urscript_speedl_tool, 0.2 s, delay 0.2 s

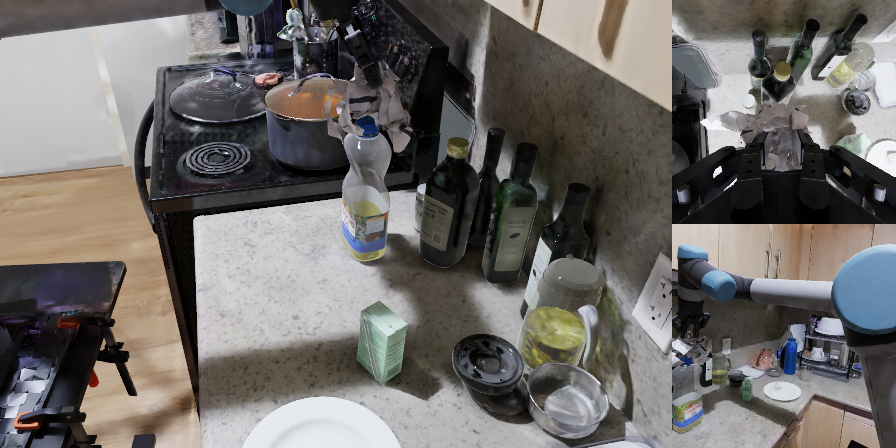R 56 351 873, 45 89 -12, 5 -16 -99, 28. Camera 719, 0 60 80, 100 0 0

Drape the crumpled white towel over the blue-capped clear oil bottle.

speedl(in_tool([-0.003, -0.002, 0.008, 0.00, -0.01, -0.01]), a=5)
rq_move(255)
